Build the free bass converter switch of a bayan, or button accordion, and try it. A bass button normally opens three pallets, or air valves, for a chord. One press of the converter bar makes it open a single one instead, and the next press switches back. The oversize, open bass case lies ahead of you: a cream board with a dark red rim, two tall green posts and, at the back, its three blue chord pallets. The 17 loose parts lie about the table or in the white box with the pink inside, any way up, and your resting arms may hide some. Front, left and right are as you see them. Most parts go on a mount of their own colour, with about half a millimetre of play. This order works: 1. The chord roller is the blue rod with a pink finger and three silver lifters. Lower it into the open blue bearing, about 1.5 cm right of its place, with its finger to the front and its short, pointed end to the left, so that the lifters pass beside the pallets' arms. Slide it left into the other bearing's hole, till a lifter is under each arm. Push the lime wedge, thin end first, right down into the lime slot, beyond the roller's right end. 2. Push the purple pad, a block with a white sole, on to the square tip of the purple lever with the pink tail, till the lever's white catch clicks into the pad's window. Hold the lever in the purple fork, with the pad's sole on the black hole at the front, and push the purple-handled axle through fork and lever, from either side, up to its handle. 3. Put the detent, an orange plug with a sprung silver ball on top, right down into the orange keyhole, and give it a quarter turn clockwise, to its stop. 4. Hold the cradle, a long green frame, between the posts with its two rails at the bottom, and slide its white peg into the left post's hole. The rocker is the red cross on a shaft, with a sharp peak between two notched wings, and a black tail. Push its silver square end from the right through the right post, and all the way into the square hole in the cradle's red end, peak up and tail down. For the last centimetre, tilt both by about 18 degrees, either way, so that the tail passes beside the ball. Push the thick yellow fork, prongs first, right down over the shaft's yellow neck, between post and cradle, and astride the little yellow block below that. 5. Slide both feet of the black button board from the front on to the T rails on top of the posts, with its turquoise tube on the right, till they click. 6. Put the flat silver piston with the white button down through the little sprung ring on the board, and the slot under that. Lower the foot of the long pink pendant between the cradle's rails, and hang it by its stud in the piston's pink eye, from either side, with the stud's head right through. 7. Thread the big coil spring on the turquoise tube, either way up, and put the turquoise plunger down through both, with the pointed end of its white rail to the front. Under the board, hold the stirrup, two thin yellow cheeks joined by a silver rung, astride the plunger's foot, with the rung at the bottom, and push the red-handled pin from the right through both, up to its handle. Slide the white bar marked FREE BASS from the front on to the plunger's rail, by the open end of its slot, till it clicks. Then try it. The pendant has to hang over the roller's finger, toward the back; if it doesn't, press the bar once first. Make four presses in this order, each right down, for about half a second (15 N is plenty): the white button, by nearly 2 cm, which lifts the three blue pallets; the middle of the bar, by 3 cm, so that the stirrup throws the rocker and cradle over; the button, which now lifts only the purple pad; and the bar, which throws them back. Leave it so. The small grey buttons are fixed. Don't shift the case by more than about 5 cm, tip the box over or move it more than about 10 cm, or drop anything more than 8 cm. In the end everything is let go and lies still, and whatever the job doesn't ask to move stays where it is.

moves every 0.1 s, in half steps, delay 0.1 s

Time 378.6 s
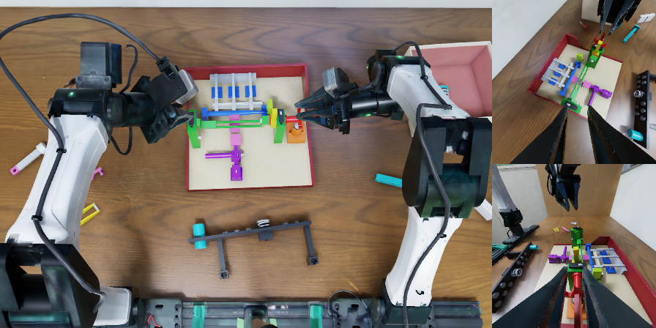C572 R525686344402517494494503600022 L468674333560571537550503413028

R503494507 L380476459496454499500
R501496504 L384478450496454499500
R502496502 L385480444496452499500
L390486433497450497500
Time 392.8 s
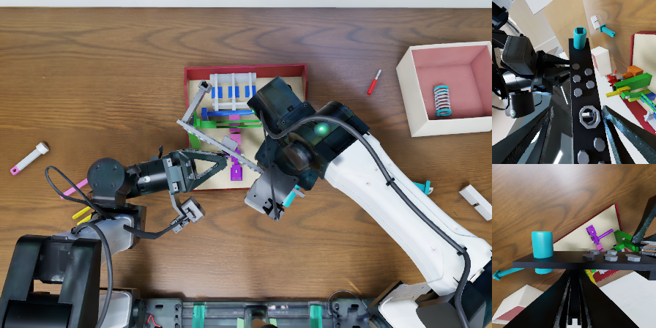C572 R513673310485598513414481548010 L488671314598495521496591541067

R498492498
hold
hold
hold
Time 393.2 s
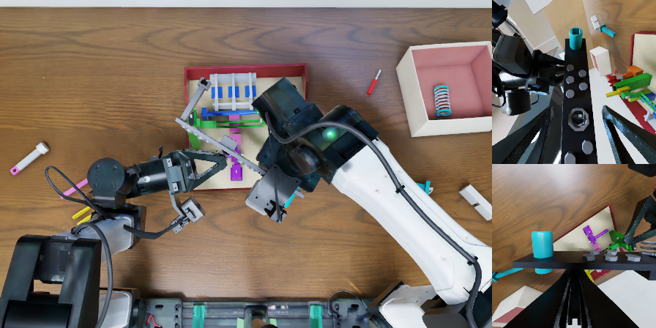C572 R513671309482597514415477547010 L488671314598495521496591541067

hold
hold
hold
hold
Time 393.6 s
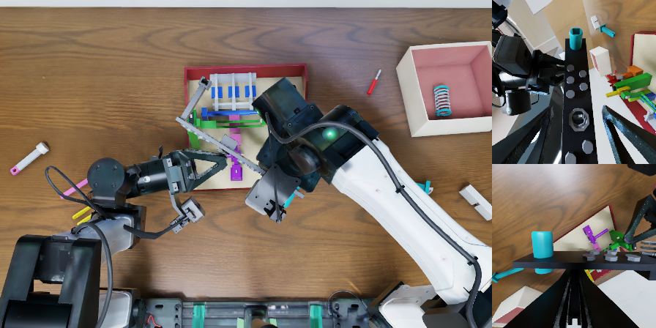C572 R513671310482597514415477548010 L488671314598495521496591541067

L512500501500498498500
L524500503
L525500508500494498500
L519498515502492498500
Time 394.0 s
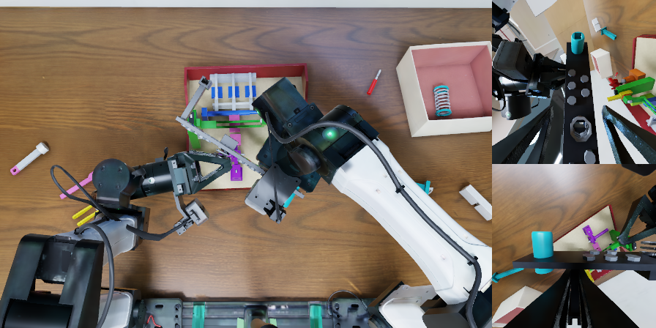C572 R513671310482597514415477548010 L491671312598494519497591541067

L515498516502492498500
L515498518502492498500
L509498516500492498500
L508498518500494498500
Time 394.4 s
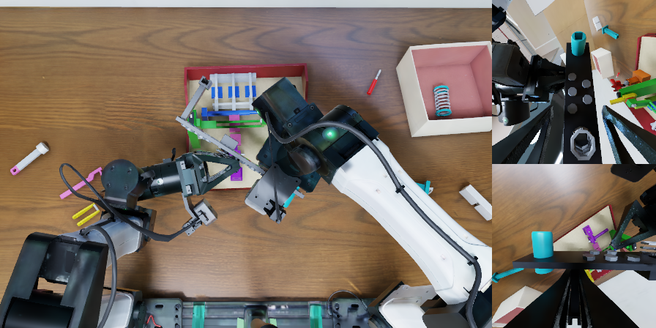C572 R513671310482597514415477548010 L494671312598494521497591542067

L512498519
L515498518
L508496518
L504496519
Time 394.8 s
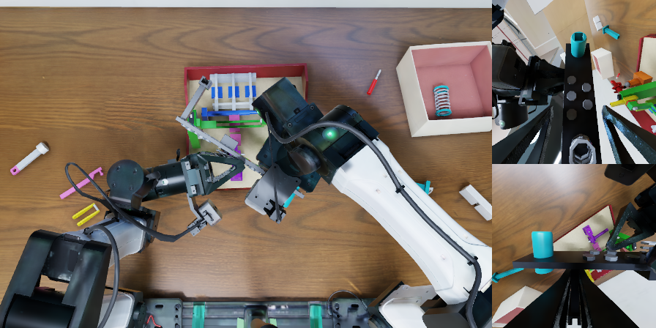C572 R513671310482597514415477548010 L496671312598493521497591541067

L502494519
L502494519
L500494518
L500494516
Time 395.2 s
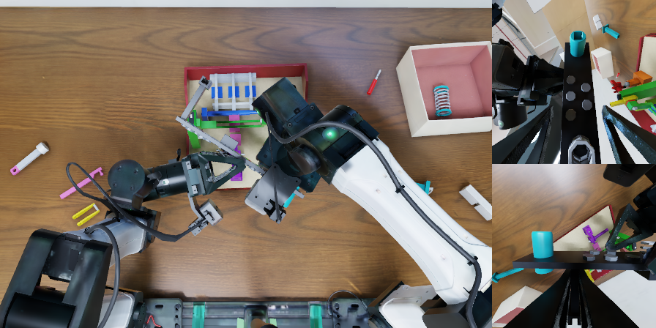C572 R513671310482597514415477548010 L496672313597493522497591540067

L501492515
L500492510
L501496506
hold
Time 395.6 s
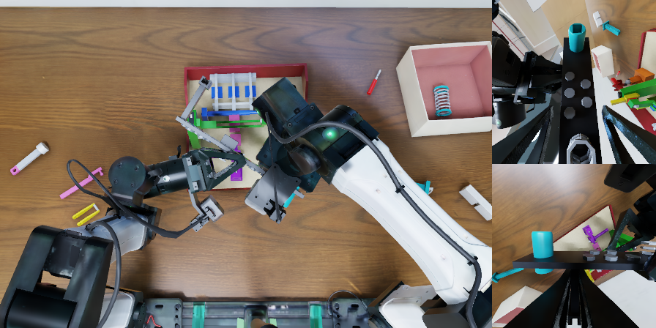C572 R513671310482597514415477548010 L496671314597493523497591541067

hold
hold
hold
L500498500500500500460
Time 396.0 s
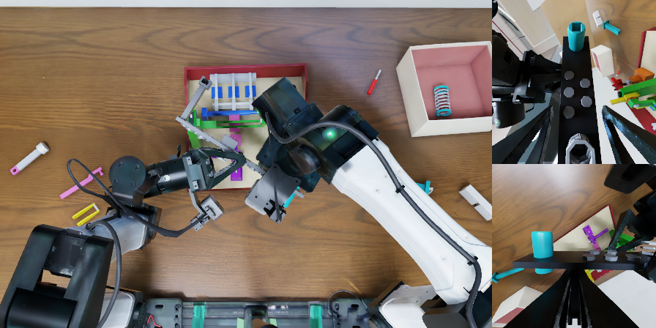C572 R513671310482597514415477548010 L496671315597493523497591541067

L500498500500500500460
L500498500500500500460
L500498498502500500460
L500498498502500500460
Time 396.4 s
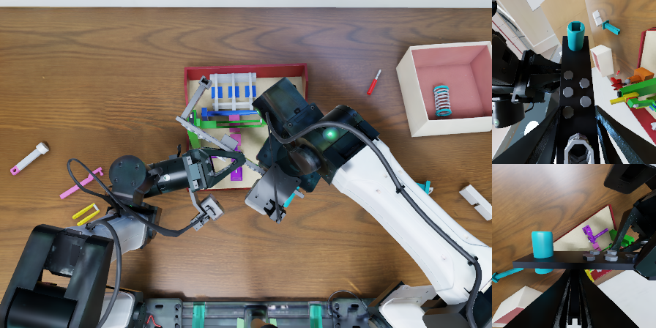C572 R513671310482597514416477548010 L496671315597493523497591541046

hold
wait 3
R500500500498500500515
R500500500498500500515
R500500500500500500512
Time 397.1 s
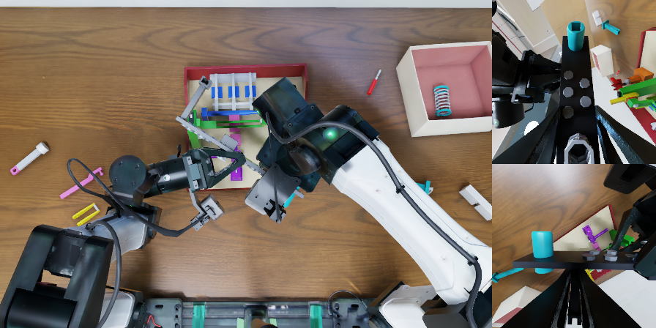C572 R513671310482597514416477548018 L496671315597493523496591541046

L498496500
L498496500
hold
R503482497
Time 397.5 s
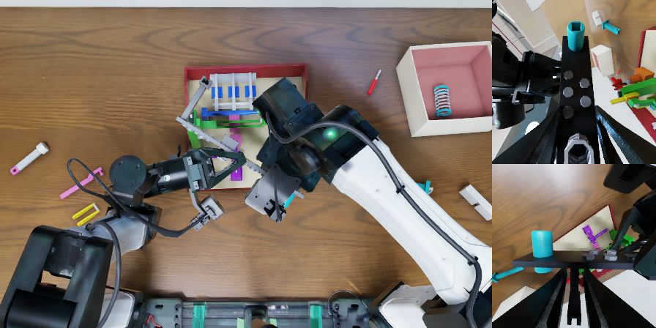C572 R513671310482597514416477548024 L496671315597493523496591542046

R506466493
R508434492
R510412492
R504434499 L505498524486500499490
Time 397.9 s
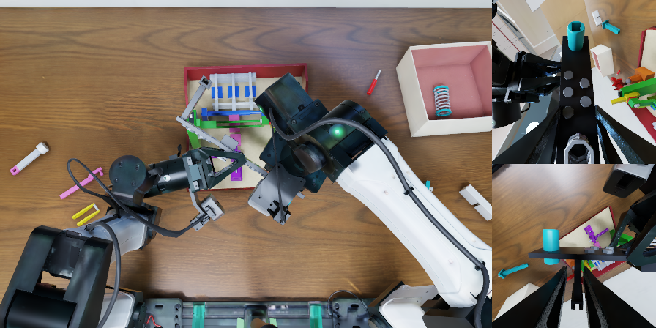C572 R514665308483598513415478549024 L496671315597493523496591542046

R497468503 L512496546475498501490
R515482479514524503500 L518490566467498501490
R532474456527550506500 L521490570465496500490
R535480461538570513500 L523492573461496500490
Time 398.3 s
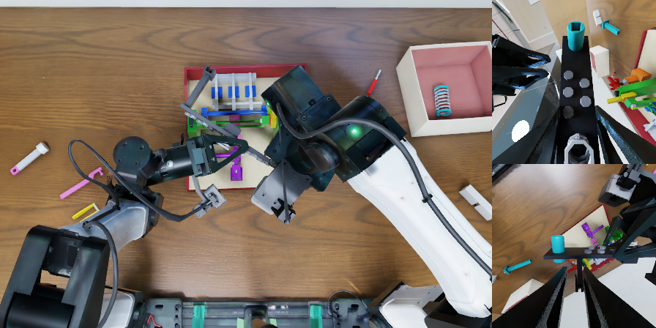C572 R516659306482597518418475552024 L497671321597498524495596529046

R526490483542584522500 L525496573457494499490
R511520515539590527500 L528494578451492499490
R500540529534592532500 L531494581447492500490
R495542532534590540500 L534488585440490501490
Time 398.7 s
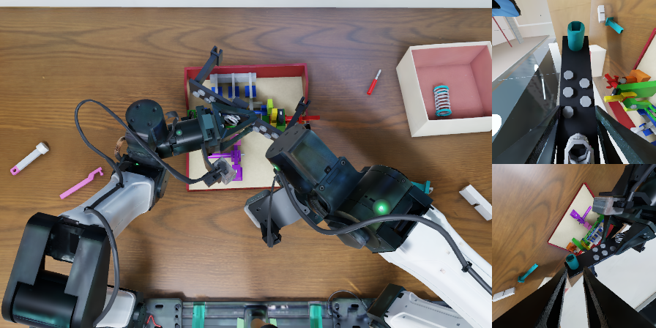C572 R517657303480586546445451568024 L501670332596506527493600504046

R494538529535586547500 L538484588436488502490
R495534523537582553500 L541478585427486504490
R494532519536578559500 L541476581421484505490
R497532512535574563500 L539472564421480507490
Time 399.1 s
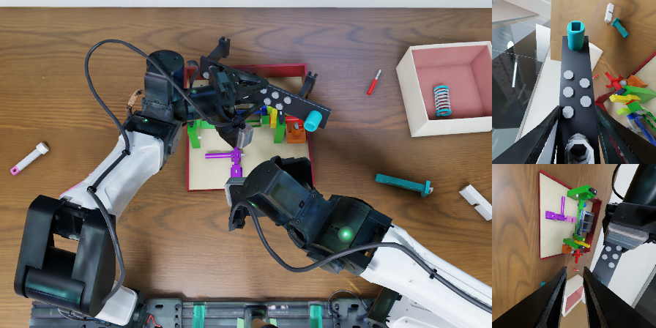C572 R513665308483571568489430570024 L506668344593522529489592463046

R500530508536570569500 L536472551420478509490
R501528504535566573500 L529474527420476511490
R503528503535562575500 L524474513421476513490
R502530502532558577500 L513480488420474517490
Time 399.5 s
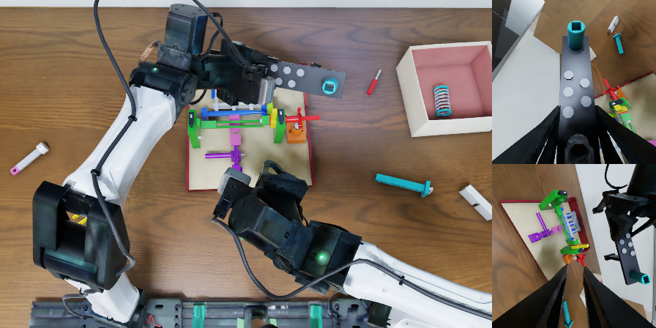C572 R510670309484551585538424553024 L510663347586544524489563424046

R502540500530554576500 L506484473424472518490
R500548502528550576500 L494498454430472519490
R497550505528548578500 L484510441434474520490
R497554516524542569500 L476530443449478515490
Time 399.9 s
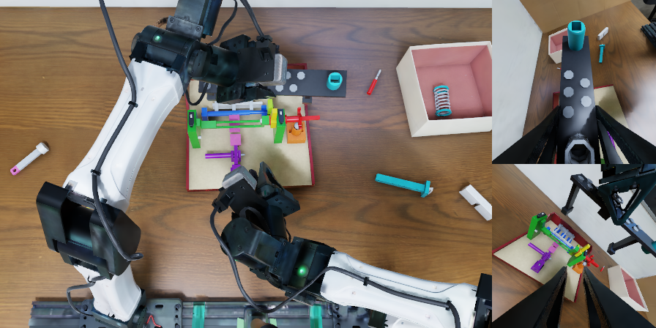C572 R507676310488529595579445527024 L508659338575565512495524403046

R495560521519538562500 L472538451465484509490
R494566527517532551500 L471548446477490503490
R494572529514528546500 L470546442484494500490
R505582534513526542500 L476538452488496497490
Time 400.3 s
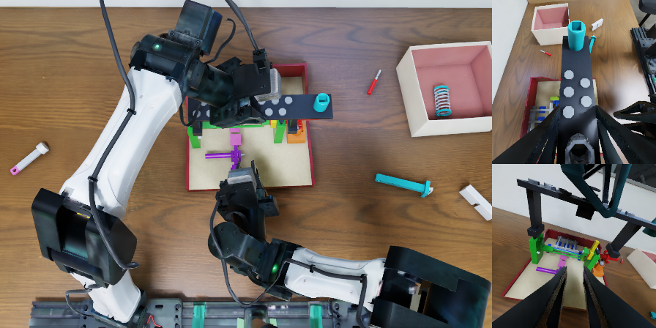C572 R502684314496514599597478507024 L504666329568573506502506400046

R511588535515526544500 L476536462491498496490
R514564521508520526500 L483528492493498494490
R513540507503512507500 L488520518493498494490
R506504501503508507500 L495510523495500493490
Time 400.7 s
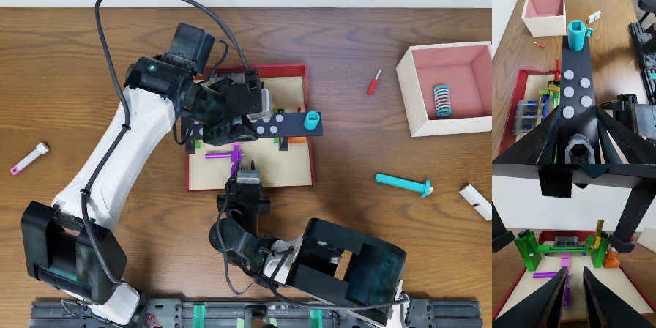C572 R502697319504508600600498496024 L500671325567574505504503400046

R504500501501506504500 L501512525495502493490
R502504500 L504506517497502493490
R502500502 L505500513498502491490
L504496509498502491490
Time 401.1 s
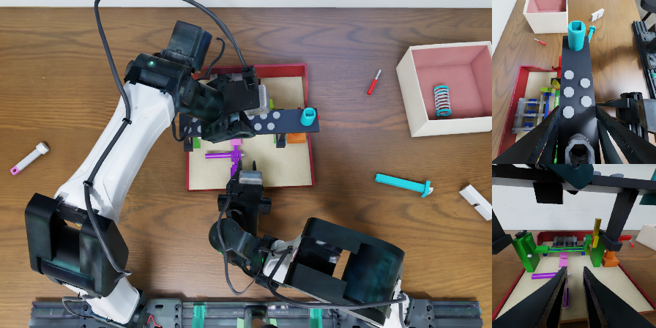C572 R503697319506508600600500494024 L499673327567574505505501400046

L504496509498502491490
L504496509498502491490
L504496509498502491490
L505498507498504491490
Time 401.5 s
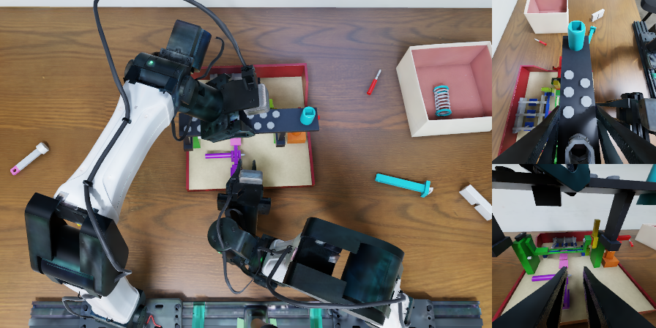C572 R503697319507508599600501493024 L499673327567574505506501400046

L505498503499504494490
L504498499
L504496499
hold
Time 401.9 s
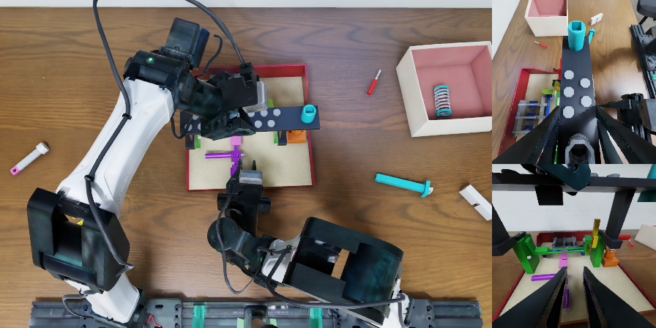C572 R503697319507508599600500493024 L500673328569572503504501400046

hold
hold
hold
L501500504
L502500509498500502490
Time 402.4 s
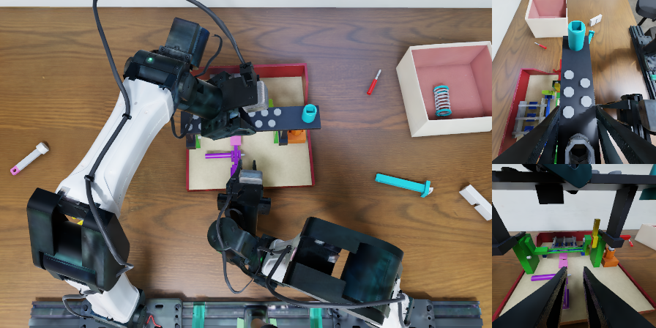C572 R503697319507508599600500493024 L500672328570572503504501400046

L502502511
L498504508
L497506503
L497506505
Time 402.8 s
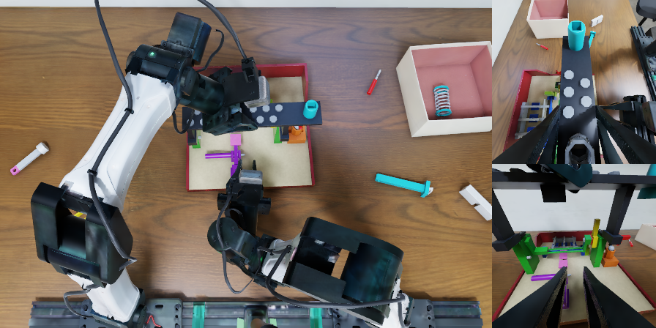C572 R503697319507508599600500493024 L501672330570572503504501400046

L495504503
L496506501
L496504499
L496504499
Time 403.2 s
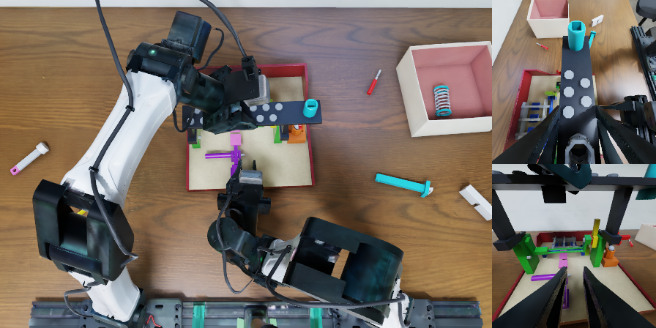C572 R503697319507508599600500493024 L500672331570572503504500400046

L496504499
L496504499
L496504499
L496502499
hold
hold
hold
hold
L500502500
L498502500
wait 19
L500504500
L500504502
L499504504
L500504508
L499504512
L500504516
L500502518
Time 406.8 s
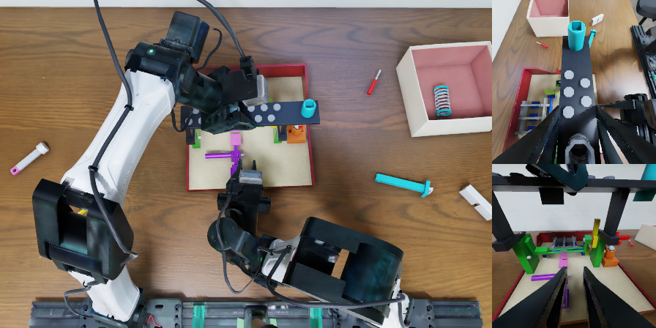C572 R503697319507508599600500493024 L500673331569572503504500400046

L501502523
L499502522
L500502520
L500502516
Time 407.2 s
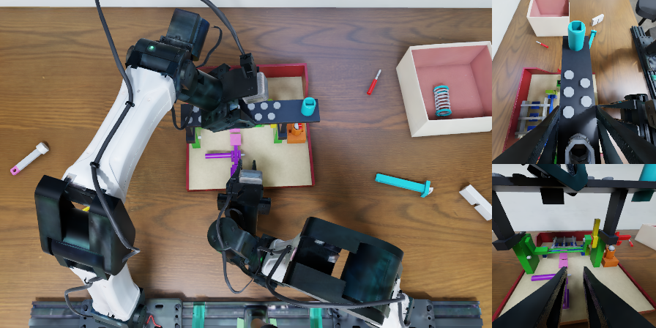C572 R503697319507508599600500493024 L500673332569572502504499400046

L500502516
L500502516
L501504515
L499502512
L500502510
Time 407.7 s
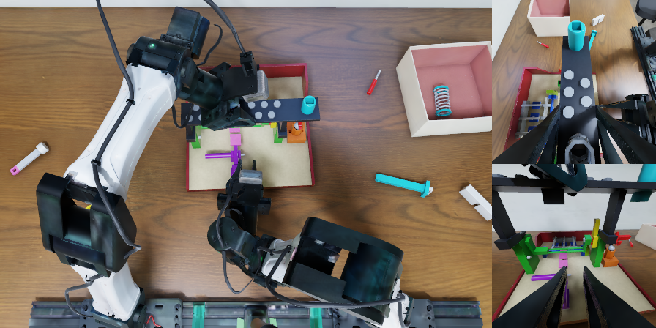C572 R503697319507508599600500493024 L500673332569572502504499400046

L499502506
hold
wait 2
L498502508
L498502516
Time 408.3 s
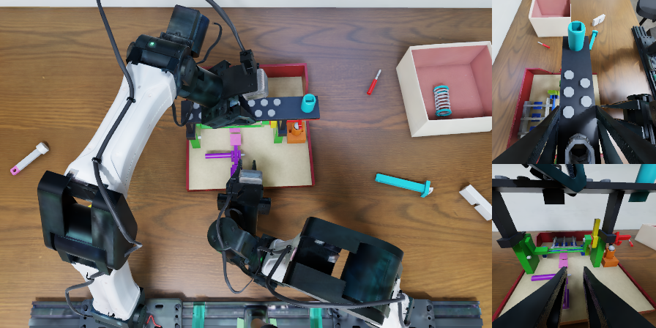C572 R503697319507508599600500493024 L500673333570572502504499400046

L500502520
L498502518
L498502508
L498500510
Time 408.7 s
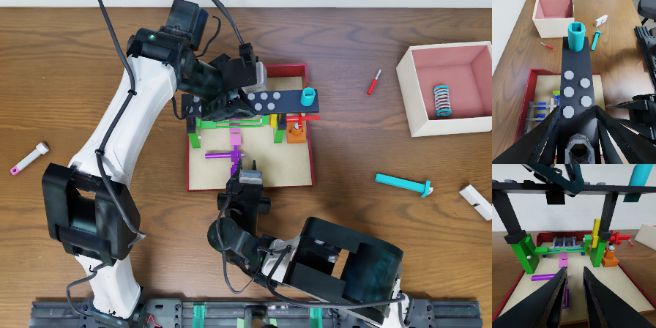C572 R503697319507508599600500493024 L500673337570571503504500400046

L499500512
L500502510
L498500508
L499500512
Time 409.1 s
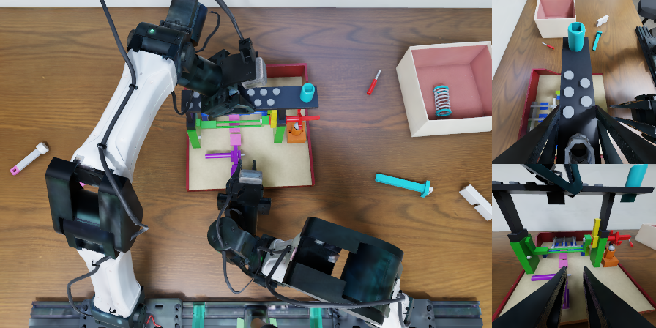C572 R503697319507508599600500493024 L500673339570571502504500400046

L499500514
L499500512
L499500512
L499500512
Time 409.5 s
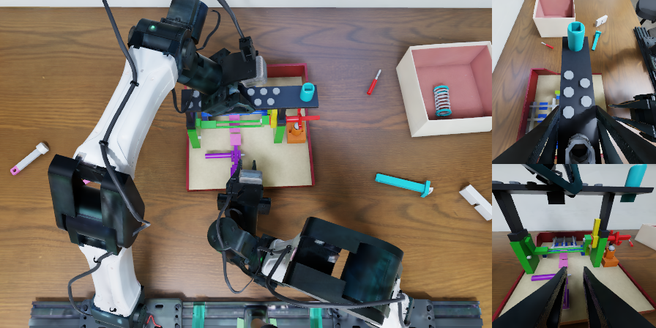C572 R503697319507508599600500493024 L500673339570571501503498400046

L499500512
L499500512
L499500512
L499500512
L499500512
L499500512
L499500512
L499500512
L499500512
L499500512
L499500506
L500502502500500500490
L500502502500500500514
L500502502500500500513
L500502502500500500511
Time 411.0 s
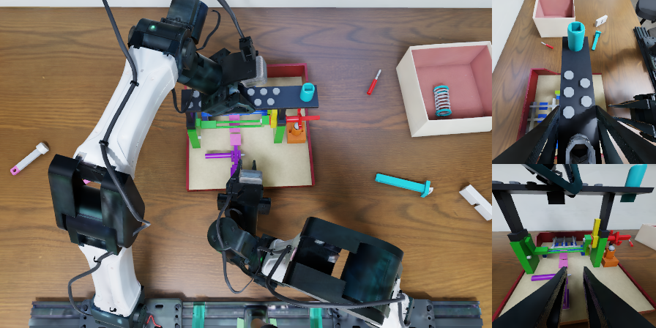C572 R503697319507508599600500493024 L499673340570571501503499400052

L501496496
L503494495
L503494495
L493482494
L481470494
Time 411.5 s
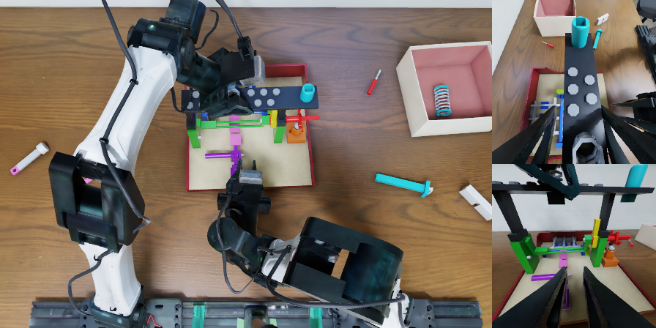C572 R503697319507508599600500493024 L499674340570572501503499400058

L464454498
L448444503
L457440501509500498500
L472446496513502497500
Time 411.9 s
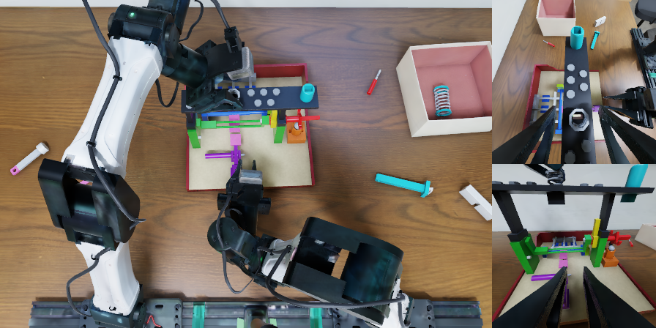C572 R503697319507508599600500493024 L493666340569572502504498400058

L483448486513502499500
L482436480515500497500
L470416479520496500500
L456400476526494502500
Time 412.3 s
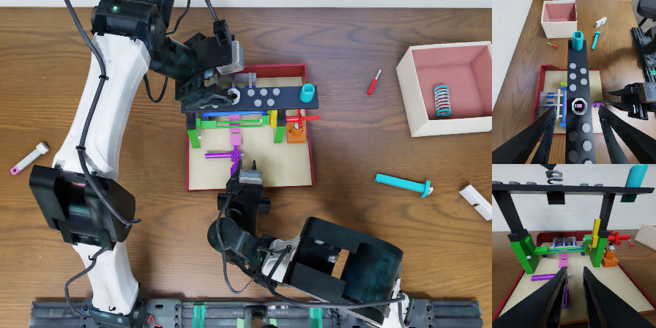C572 R503697319507508599600500493024 L489661339569572504504502400058

L436412484526488510500
L422434493523484515500
L418458500518484518500
L418490509510482521500
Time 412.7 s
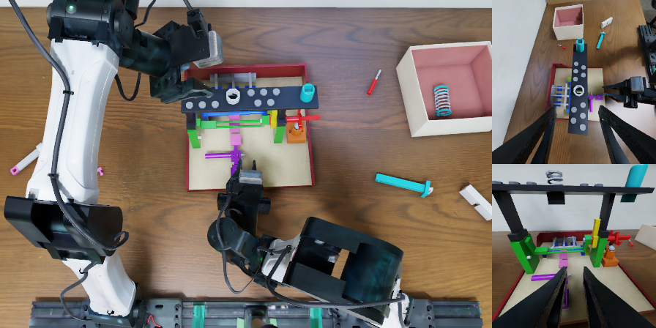C572 R503697319507508599600500493024 L480650338566573516511512401058

L419508515505482524500
L416518516503480525500
L434516512502484521500
L433526514498486520500
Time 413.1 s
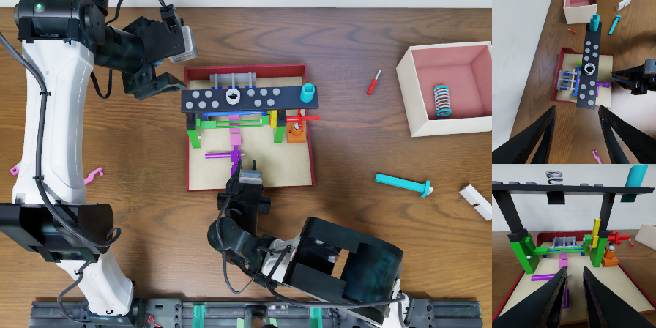C572 R503697319507508599600500493024 L468651341556579524519516403058

L431536517495484521500
L420546521493482523500
L434542518492486519500
L433546516492486519500
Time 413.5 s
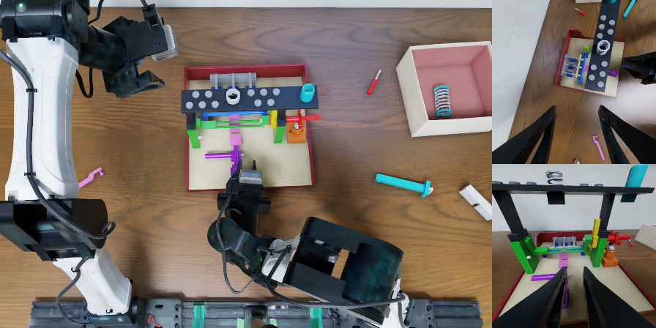C572 R503697319507508599600500493024 L458654343547584527526516405058

L429548515491486521500
L419552515489482522500
L434550510490486518500
L433554508488486518500
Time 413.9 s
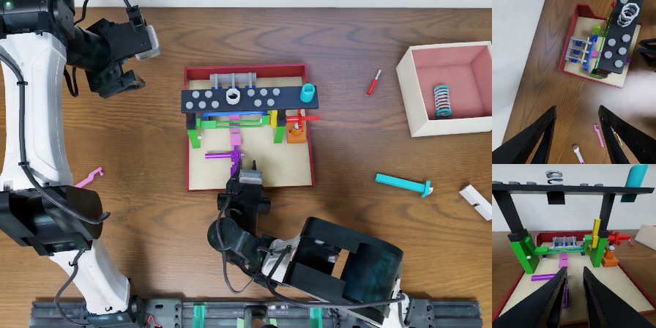C572 R503697319507508599600500493024 L448660346537588528532516407058

L430556503485486519500
L420568501481484520500
L433562499484486517500
L431560495484486517500
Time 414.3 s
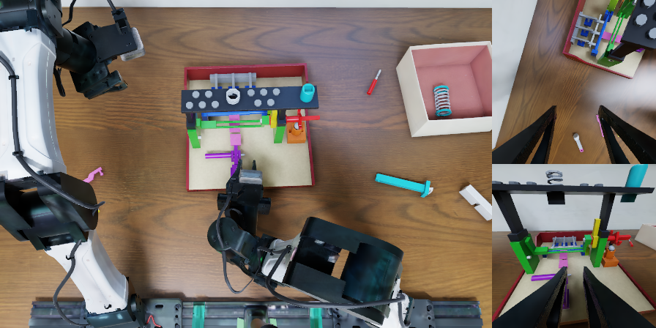C572 R503697319507508599600500493024 L438665348528592527538515409058

L428560490482486516500
L419568488480484518500
L433562489482488516500
L434560483480488516500
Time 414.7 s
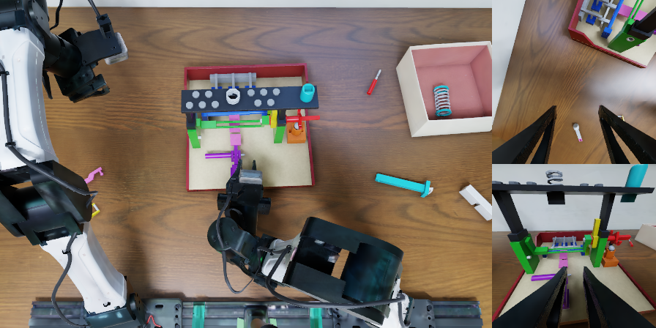C572 R503697319507508599600500493024 L428672349519595524544513411058

L431560481480488516500
L419566478478486518500
L433558479480488516500
L434558475480488516500
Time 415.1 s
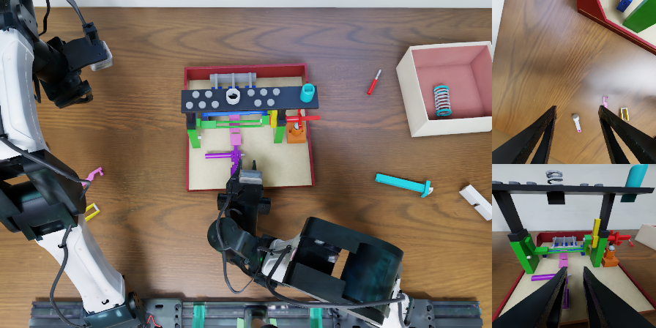C572 R503697319507508599600500493024 L417678348511598518549510414058

L433558471480488516500
L421566466478486518500
L436560467479488514500
L436558463477490513500
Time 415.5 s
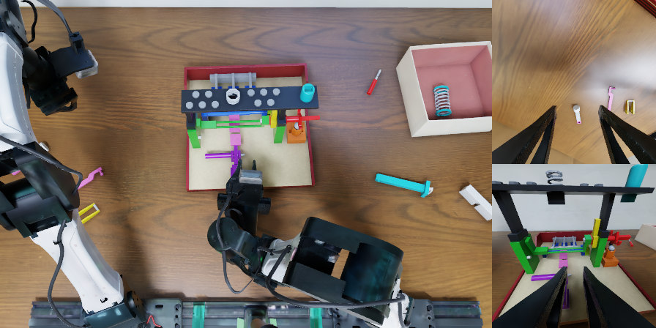C572 R503697319507508599600500493024 L407684346503599513554509417058

L433558459476490515500
L424562454476488517500
L437554459479490514500
L442556456477490513500
